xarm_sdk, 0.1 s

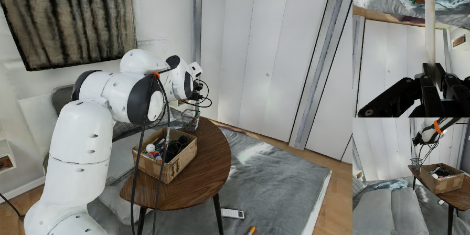R 834 166 242, 77 14 -62, -18 98 0, 14. Camera -52 -343 590, 72 53 -45, 57 -82 -5
arm.set_servo_cartesian([833.8, 165.7, 241.8, 179.9, 51.9, -169.8])
arm.set_gripper_position(133)

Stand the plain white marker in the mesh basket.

arm.set_servo_cartesian([836.4, 190.4, 229.7, 179.4, 51.2, -170.3])
arm.set_gripper_position(0)
